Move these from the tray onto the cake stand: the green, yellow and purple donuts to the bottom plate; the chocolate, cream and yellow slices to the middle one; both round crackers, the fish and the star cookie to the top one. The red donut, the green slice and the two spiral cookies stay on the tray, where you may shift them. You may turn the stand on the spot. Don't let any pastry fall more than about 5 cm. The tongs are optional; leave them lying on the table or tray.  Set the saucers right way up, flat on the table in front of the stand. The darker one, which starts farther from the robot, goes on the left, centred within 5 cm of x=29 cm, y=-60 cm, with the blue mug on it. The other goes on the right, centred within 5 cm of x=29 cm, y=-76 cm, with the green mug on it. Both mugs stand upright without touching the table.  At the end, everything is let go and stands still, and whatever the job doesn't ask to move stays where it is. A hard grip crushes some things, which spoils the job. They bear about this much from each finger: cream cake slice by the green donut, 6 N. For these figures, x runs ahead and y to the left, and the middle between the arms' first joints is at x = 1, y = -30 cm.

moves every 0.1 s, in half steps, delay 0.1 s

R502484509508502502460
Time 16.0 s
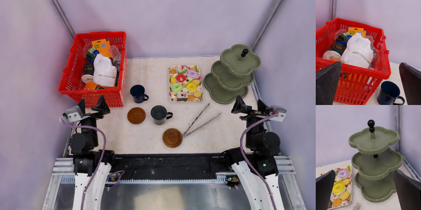C561 R588654346518475595597521487087 L424652347483468593596474509086

R504468517516506504460
R502476550511512507464
R501490579504518507491
R493538579480528507494
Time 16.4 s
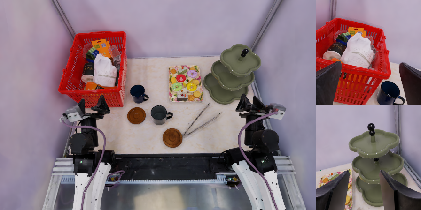C561 R587654352521475595596523485041 L424652347483468593596474509086

R490578566461536509500
R470604523446538509500
R465618493438542509500
R458612477437538513500
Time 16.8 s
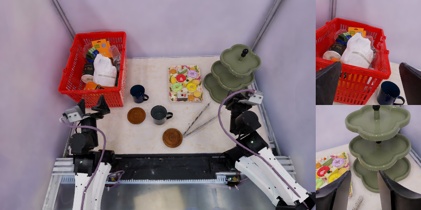C561 R577671362527503596595516473040 L424652347483468593596474509086

R457600473440532516500
R463598473442534519500
R464600469441532523500
R446610466432532526500
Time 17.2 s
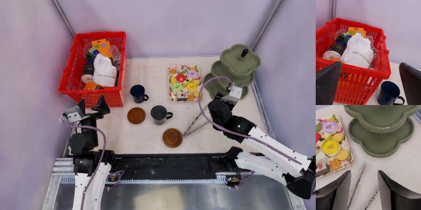C561 R565686361534535587591511460040 L424652347483468593596474509086

R428620466424532533500
R414622471421530538500
R407620475423526539500
R424602481436522536500
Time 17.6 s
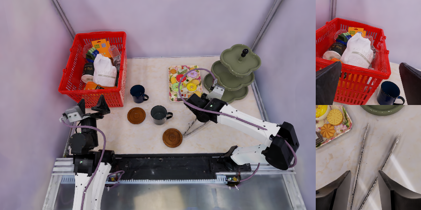C561 R551705359537569563585503447040 L424652347483468593596474509086

R441582490448520528500
R468550496467516519500
R484526500481512510500
R496506501490508506500
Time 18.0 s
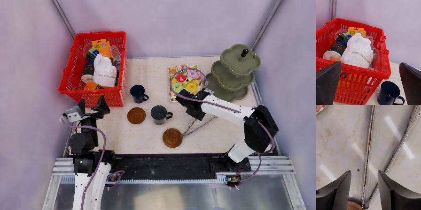C561 R544718358533584543581499441040 L424652347483468593596474509086

R501496502497506503500
R505492503
R507492504
R507492504
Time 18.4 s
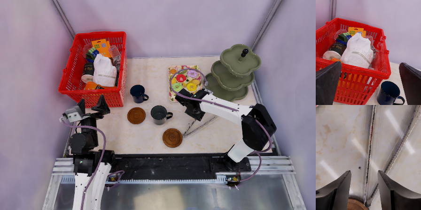C561 R543718358532585541580499440040 L424652347483468593596474509086

R507492504
R507492504
R506494501
R504496499
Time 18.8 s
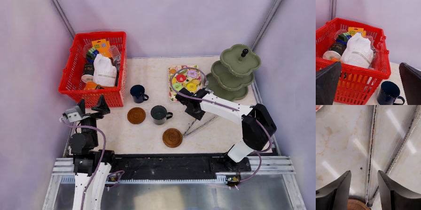C561 R543717359532585542579500439040 L424652347483468593596474509086

R505498497
R502498499
hold
hold
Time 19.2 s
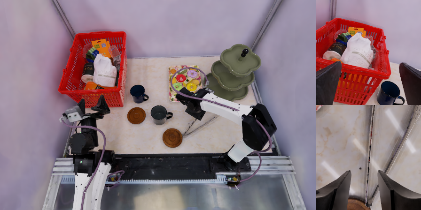C561 R544717359533585541579499439040 L424652347483468593596474509086

hold
R497510505503504503500
R493522511507508506500
R498554510507512506500
R503586505507516504500
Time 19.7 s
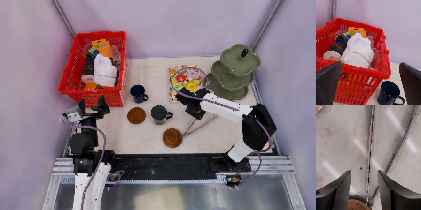C561 R543718360532585542577502437040 L424652347483468593596474509086

R511600498502512500500
R509594498500508498500
R508568502502504499500
R509552498500502498500
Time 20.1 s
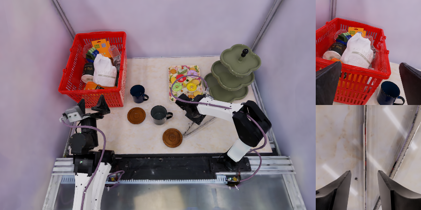C561 R545731358536585538574499433040 L424652347483468593596474509086

R509534496
R509522498
R506516499
R507514498
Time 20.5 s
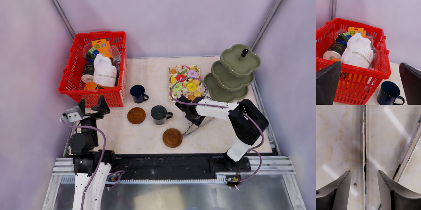C561 R545734358535585538574499433040 L424652347483468593596474509086

R509514496
R509514496
R509512496
R506508499
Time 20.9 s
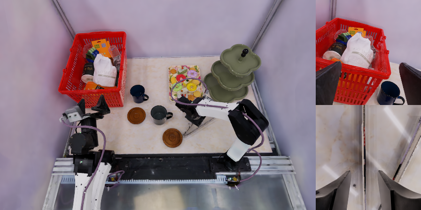C561 R546735357536585537574498433040 L424652347483468593596474509086

hold
hold
hold
R502498500500500498460
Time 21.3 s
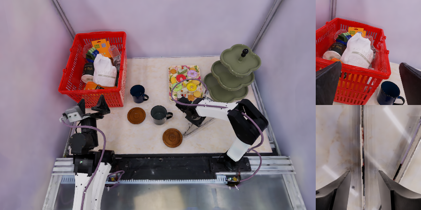C561 R546736357536585538574499433040 L424652347483468593596474509086

R502498500500498498460
R502498499500498498473
hold
hold
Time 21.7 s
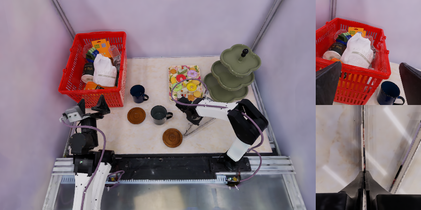C561 R546736357536585538574499433002 L424652347483468593596474509086

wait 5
R508486492497500495498
R517472481492500492498
R519440482494502492498
R516408483495506495498
R520398484503520503498
R531406481510534509498
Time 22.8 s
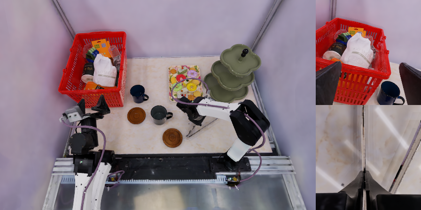C561 R549729355540585535573493432002 L424652347483468593596474509086

R574444448509554506498
R611474424505568505498
R628494416503574505498
R625500417503572505498
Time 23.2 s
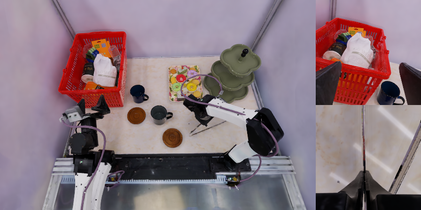C561 R563723347546584528553498415002 L424652347483468593596474509086

R586518445506554508498
R554540466506540508498
R525556481502522507498
R502558499504514507498
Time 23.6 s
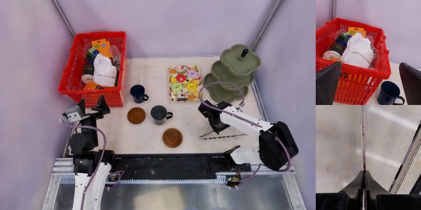C561 R577728338552584518533499406002 L424652347483468593596474509086

R495548503502508507498
R494540499499506506498
R494524499499506506498
R494512501499506506498
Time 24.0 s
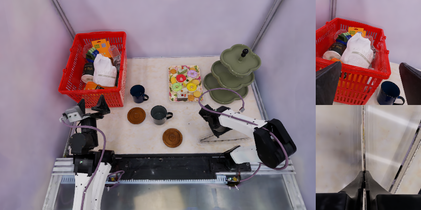C561 R578735337552583517532499405002 L424652347483468593596474509086

R491504502499506506498
R491504502499504506498
R491504502499504506498
R491504502499504506498
R491502502499504506498
R491502502499504506498
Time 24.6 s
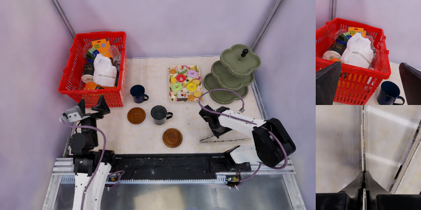C561 R578735337552584516531498405002 L424652347483468593596474509086

R491500504
R491498504
R493496504
R493496502
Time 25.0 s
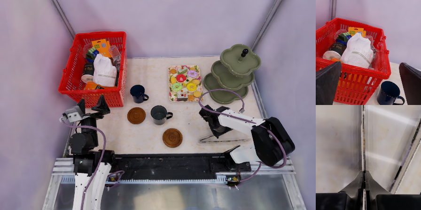C561 R577736337551585515530498405002 L424652347483468593596474509086

R496496501
hold
hold
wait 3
R502498499500500498532
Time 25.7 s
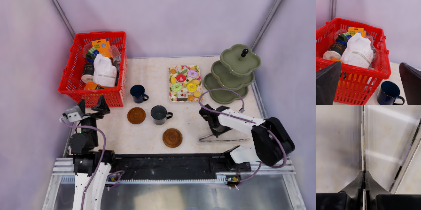C561 R576735337551585515529499404002 L424652347483468593596474509086

R504498501500500498532
R504498501500500498527
hold
hold
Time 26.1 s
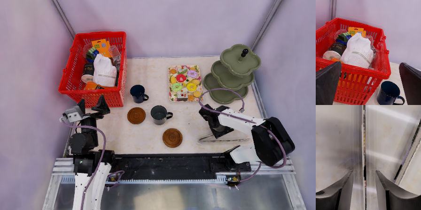C561 R576735338551585515529499404033 L424652347483468593596474509086

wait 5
R509484488495498497500
R516468475489498493500
R512436486492496492500
R506412499498492491500
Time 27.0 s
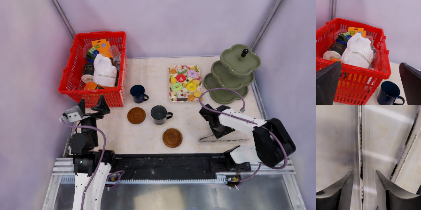C561 R577732336551585513529497404033 L424652347483468593596474509086

R476418546508470485500
R454436579516448477500
R418460618521420466500
R390474646527402459500
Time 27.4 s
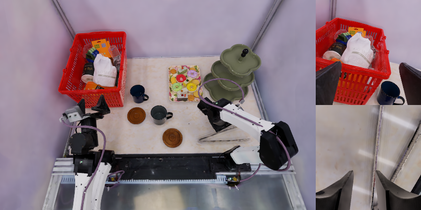C561 R571720345552581527546501411033 L424652347483468593596474509086

R368474667537394460500
R354464676546390464500
R355454670552396472500
R355446664555400478500
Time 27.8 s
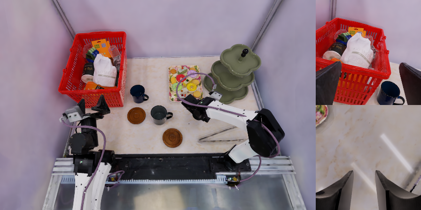C561 R553719366540568561584499445033 L424652347483468593596474509086

R367450647555408485500
R378462627553412486500
R397480602542424490500
R404486588534432496500
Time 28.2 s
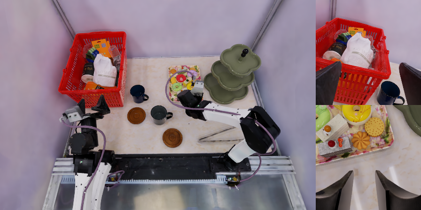C561 R537716383515552584599499483033 L424652347483468593596474509086

R434494566524454502500
R460502546516470504500
R473502526511480505500
R477500517509486504500
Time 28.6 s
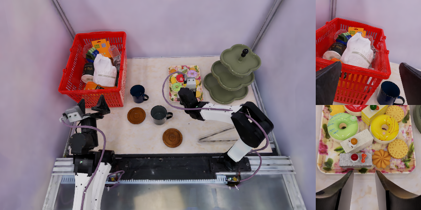C561 R532716390503547588600497498033 L424652347483468593596474509086

R479498511509488506500
R481500510507490506500
R484500508507492506500
R484502508507494506500
